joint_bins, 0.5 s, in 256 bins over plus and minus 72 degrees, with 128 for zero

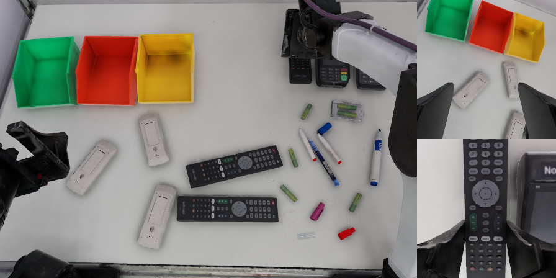R joints 16 126 97 -20 12 14, 536 -180 57, 66 -2 -75, -4 -100 0, 50. L joints -20 22 41 -41 -26 -23, 199 297 243, 94 12 -33, 20 -95 23, 86. Camera 1 3 703, 42 4 -91, 2 -100 -4

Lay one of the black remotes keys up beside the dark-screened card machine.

128 132 128 129 128 128 107 128 128 128 128 128 128 255
